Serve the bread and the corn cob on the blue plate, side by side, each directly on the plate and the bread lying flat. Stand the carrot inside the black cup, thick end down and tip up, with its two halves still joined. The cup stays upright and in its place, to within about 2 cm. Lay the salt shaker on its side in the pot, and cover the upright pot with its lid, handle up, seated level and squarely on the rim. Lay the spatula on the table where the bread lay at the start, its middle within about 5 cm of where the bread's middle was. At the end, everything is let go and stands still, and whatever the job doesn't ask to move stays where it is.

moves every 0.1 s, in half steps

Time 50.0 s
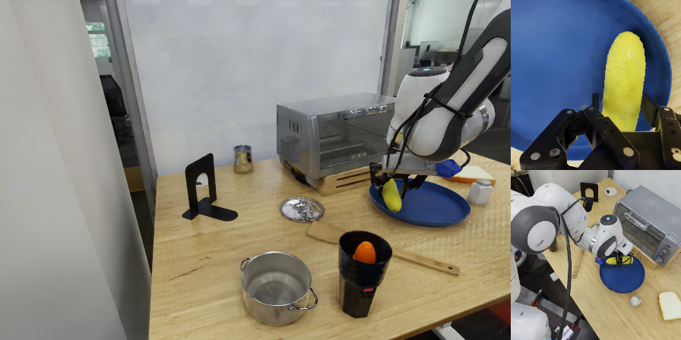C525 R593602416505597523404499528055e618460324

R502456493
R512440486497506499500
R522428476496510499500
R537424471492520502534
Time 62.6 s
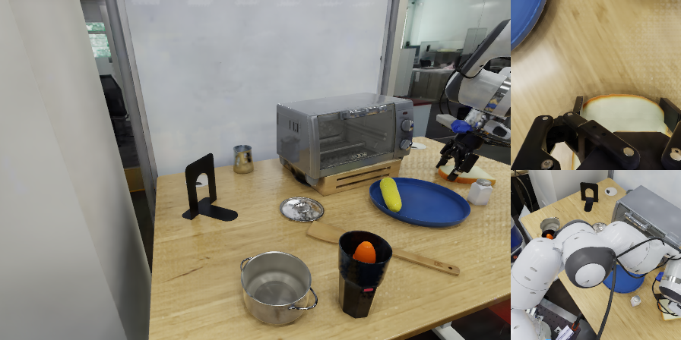C525 R654608454467594507519500598088e637482357

hold
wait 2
R500500500500500500490
R500500500500500500490
R500500500500500500491
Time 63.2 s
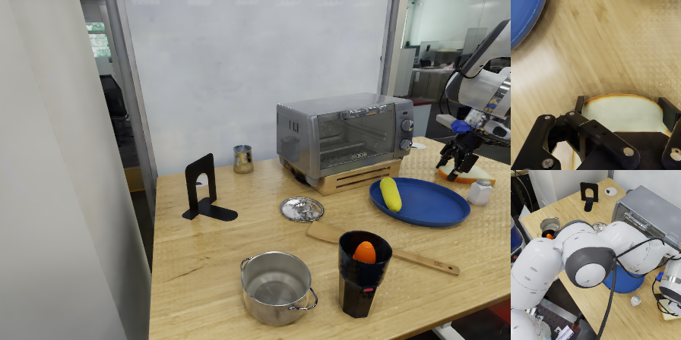C525 R654608455467594507519500598086e637482357

R499500498500500500493
R499500498500500500493
R499500498500500500493
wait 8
R499494498
R499488498
R499470498
R499452496500498500490
R498426492500492500490
R496406487498486501490
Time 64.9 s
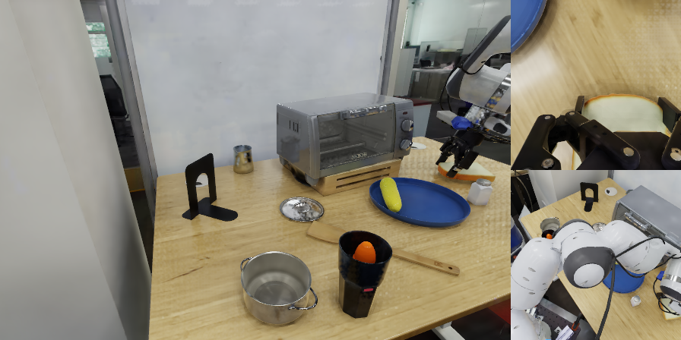C525 R654604456466594508518498598086e638480356

R488396470496474499490
R482392457496466499490
R472400444496458499490
R465410431495456497490
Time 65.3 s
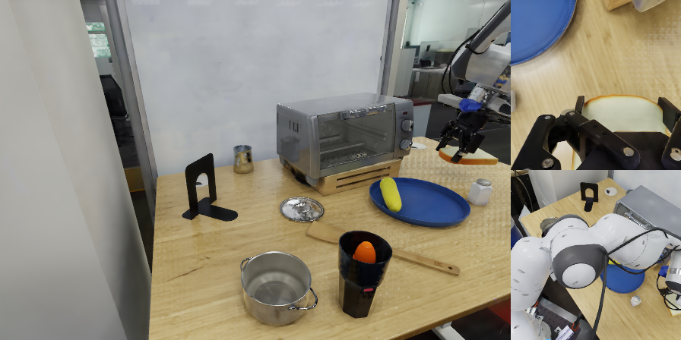C525 R651591455465594504505497600086e639475351

R461424416493454498490
R458434406493452498490
R453446399493452498490
R454452395493452498490
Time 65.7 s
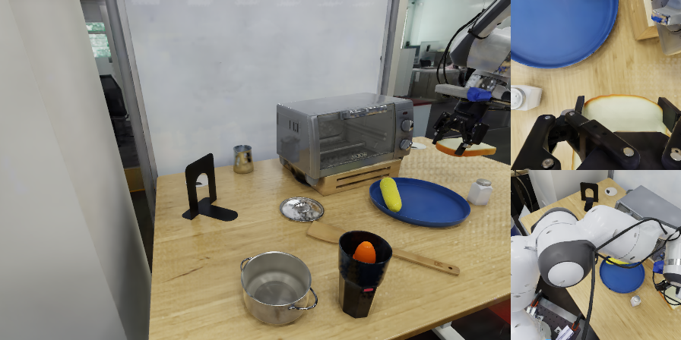C525 R644583447466594496482497598086e638468345

R453460391495452497490
R452464389495452497490
R451472387495454497490
R450476388496454499490
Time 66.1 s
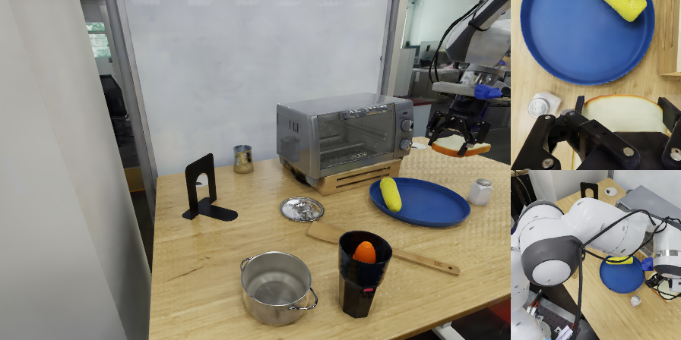C525 R635579434469594487456498590086e637462337

R451484387496452499490
R452488389496452499490
R453496393495452497490
R454502397497454497490
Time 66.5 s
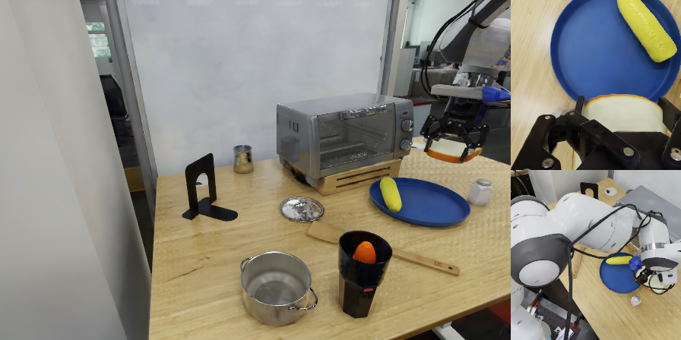C525 R626579421472594479436499577086e637457331

R456510401499454496490
R457516405499452496490
R461526410499452498490
R464532415501452497490
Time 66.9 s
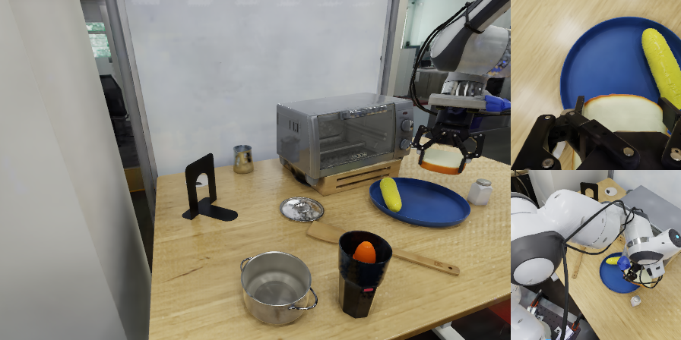C525 R617583410478593472420499560085e636455327

R474542424501454496490
R481544435501458496490
R490536449501466496490
R499534463501472496490
